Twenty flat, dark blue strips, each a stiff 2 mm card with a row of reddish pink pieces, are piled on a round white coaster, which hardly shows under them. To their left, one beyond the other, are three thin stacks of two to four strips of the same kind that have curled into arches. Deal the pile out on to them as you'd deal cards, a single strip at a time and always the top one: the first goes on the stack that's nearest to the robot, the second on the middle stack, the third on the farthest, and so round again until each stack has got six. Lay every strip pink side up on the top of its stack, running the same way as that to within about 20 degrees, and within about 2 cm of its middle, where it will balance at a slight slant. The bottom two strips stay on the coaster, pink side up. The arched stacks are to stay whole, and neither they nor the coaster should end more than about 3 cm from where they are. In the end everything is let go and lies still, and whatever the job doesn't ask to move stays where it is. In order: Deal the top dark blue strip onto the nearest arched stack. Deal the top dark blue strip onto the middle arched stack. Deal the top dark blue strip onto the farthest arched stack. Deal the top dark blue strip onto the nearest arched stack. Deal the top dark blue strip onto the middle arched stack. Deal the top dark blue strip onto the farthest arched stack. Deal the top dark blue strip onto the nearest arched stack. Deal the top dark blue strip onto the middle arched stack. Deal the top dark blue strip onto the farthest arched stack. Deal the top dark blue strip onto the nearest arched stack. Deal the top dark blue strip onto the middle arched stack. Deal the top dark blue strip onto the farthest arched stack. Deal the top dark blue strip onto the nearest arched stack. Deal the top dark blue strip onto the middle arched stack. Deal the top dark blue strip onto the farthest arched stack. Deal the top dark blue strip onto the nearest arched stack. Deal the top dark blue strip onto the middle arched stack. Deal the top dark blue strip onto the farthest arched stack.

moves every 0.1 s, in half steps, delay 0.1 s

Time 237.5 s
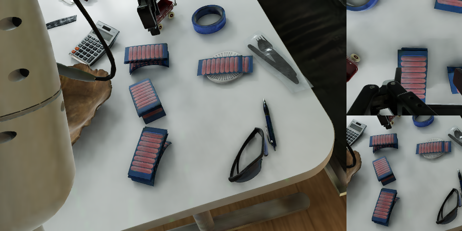C551 R453645430500600500504500400070e462526325

R493478478
R493494488
R493502496
R493504500
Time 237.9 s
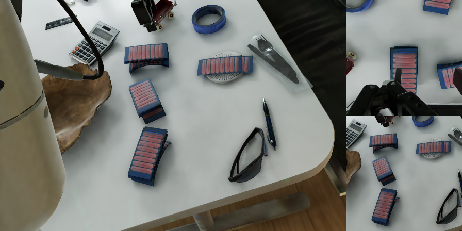C551 R453641427502600499504499400070e460521320

R493502503
R492500504
R492500504
R495500504
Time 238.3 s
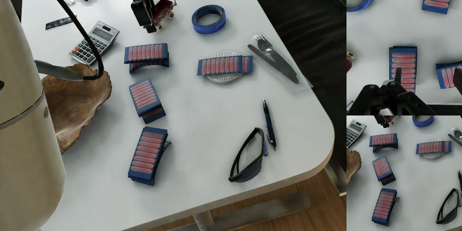C551 R453641426502600499504499400070e460521320

R497502505
R498502503
R498504503
R498504503
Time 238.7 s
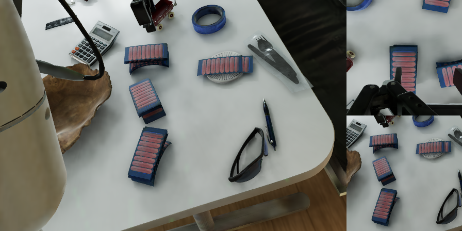C551 R453640426501600499504499400070e461521320

R498504503
R498504503
R498504503
R498504503
R498502503
R498500503
hold
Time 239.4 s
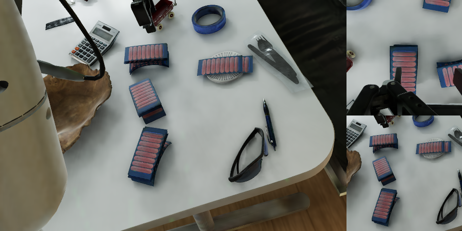C551 R452641426501600499504499400070e461521320

hold
hold
hold
hold
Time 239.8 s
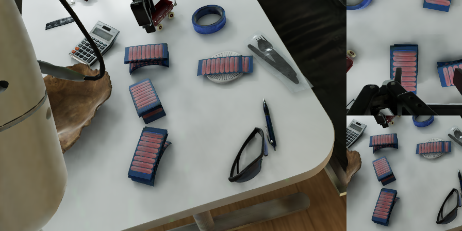C551 R452641427500600500503500400070e461521320

hold
